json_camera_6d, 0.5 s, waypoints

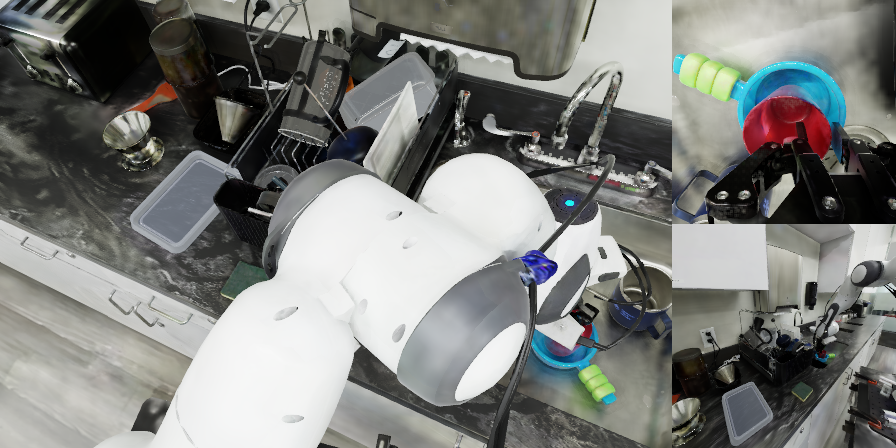R 386 164 991, 25 55 79, -72 -44 54, 29. Camera 1046, -14 -53 -83
{"arm": {"position": [0.386, 0.164, 0.991], "rotation": [-0.649, 0.705, -0.286, -0.718, -0.444, 0.536], "gripper": 0.029}}

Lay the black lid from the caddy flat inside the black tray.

{"arm": {"position": [0.351, 0.129, 0.927], "rotation": [-0.635, 0.727, -0.261, -0.712, -0.420, 0.563], "gripper": 0.029}}
